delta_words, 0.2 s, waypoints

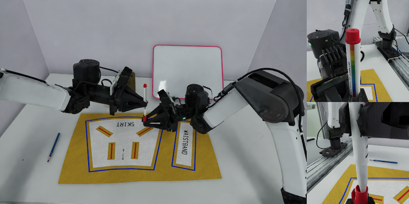R -4 476 458, -94 1 -35, -35 3 94, 14. L -19 394 459, 98 8 -16, -17 3 -99, 9. Camera 620, 2 65 76, 100 -4 0

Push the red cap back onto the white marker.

R right 1 up 10 tipaway 0 close 14 L down 9 away 1 tipaway 0 close 9
